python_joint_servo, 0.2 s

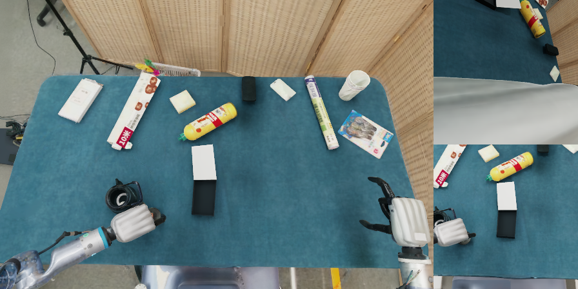R joints 6 -70 3 -83 -83 88 13, 351 -411 205, 44 62 -65, 85 -4 53, 104, tips -30 70 130, -37 163 128, -35 80 77, -48 80 63, -63 76 56. L joints -34 -83 8 -73 117 61 24, 296 199 45, 5 -3 -100, 30 -95 5, 89, tips 18 78 127, 31 155 132, 34 76 83, 44 79 65, 61 78 58. Camera 230 -26 861, 37 2 -93, 4 -100 0
right.servo_j([0.100, -1.219, 0.047, -1.442, -1.450, 1.544, 0.233])
right.gripper.move(0.104)
right.move_thumb(-0.030, 0.070, 0.130)
right.move_index(-0.037, 0.163, 0.128)
right.move_middle(-0.035, 0.080, 0.077)
right.move_ring(-0.048, 0.080, 0.063)
right.move_little(-0.063, 0.076, 0.056)
left.servo_j([-0.595, -1.451, 0.133, -1.276, 2.034, 1.061, 0.422])
left.gripper.move(0.089)
left.move_thumb(0.018, 0.078, 0.127)
left.move_index(0.031, 0.155, 0.132)
left.move_middle(0.034, 0.076, 0.083)
left.move_ring(0.044, 0.079, 0.065)
left.move_little(0.061, 0.078, 0.058)

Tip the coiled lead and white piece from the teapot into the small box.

left.servo_j([-0.437, -1.490, 0.153, -1.170, 2.052, 1.256, 0.314])
left.gripper.move(0.102)
left.move_thumb(0.018, 0.075, 0.128)
left.move_index(0.031, 0.158, 0.132)
